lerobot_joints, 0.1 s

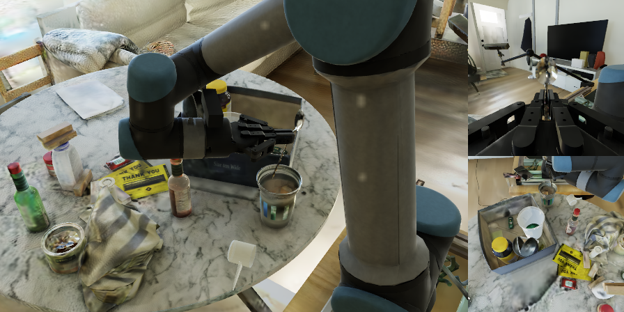R joints -177 -75 111 -45 -135 173, 275 -24 241, -66 -75 -11, -75 66 1, 5. Camera -57 548 715, 49 -61 -62, -79 -62 0
{"j1.pos": -176.5, "j2.pos": -74.8, "j3.pos": 110.6, "j4.pos": -44.7, "j5.pos": -134.9, "j6.pos": 173.2, "grip.pos": 6}

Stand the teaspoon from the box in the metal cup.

{"j1.pos": -175.7, "j2.pos": -74.7, "j3.pos": 111.7, "j4.pos": -44.3, "j5.pos": -135.3, "j6.pos": 174.7, "grip.pos": 0}
